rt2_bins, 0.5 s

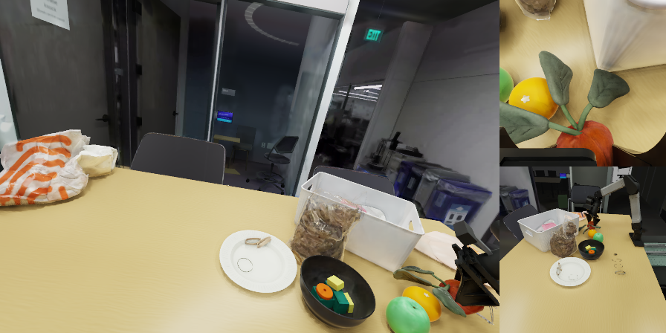R 351 -135 63, 37 37 -85, 69 -73 -2, 64. Camera 16 508 451, 94 -12 -33, -7 -98 17

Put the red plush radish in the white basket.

0 110 99 222 155 99 66 173
